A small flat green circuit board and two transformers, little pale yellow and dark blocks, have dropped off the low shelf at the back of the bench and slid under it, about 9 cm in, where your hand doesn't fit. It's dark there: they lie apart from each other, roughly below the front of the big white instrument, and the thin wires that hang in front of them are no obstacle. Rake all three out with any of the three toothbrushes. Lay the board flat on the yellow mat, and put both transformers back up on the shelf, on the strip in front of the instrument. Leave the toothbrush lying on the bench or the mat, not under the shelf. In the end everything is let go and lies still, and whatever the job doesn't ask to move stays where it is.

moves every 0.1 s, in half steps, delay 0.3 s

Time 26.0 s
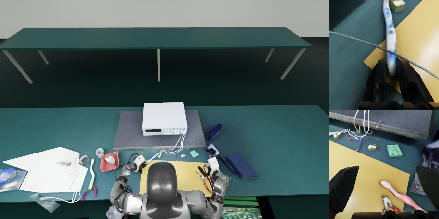C549 R567741344462556573591508541082e564727274 L472777357561565545560499420014e440728295

L520472489505496496490
L509450498506490492490
L505460503505490493490
L508476506503496495490
L505494503
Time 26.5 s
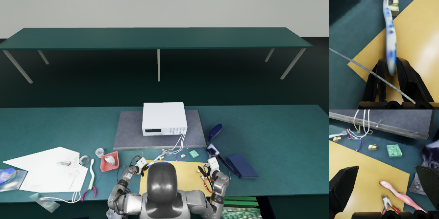C549 R567741344462556573591508541082e564727274 L475774353560564548563500422014e439728290

L504496502
L504498502
L504498502
L504498502
L504498502
L504498502
L504498502
L504498502
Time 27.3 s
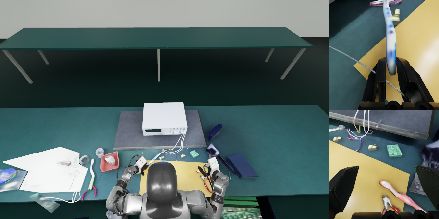C549 R567741344462556573591508541082e564727274 L475771354560562550564499424014e437727288

L501498502
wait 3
L497500471501502502490
L494502440500504503490
L494502430498504501490
L495500431500504500490
L494500427502506499490
L492502431
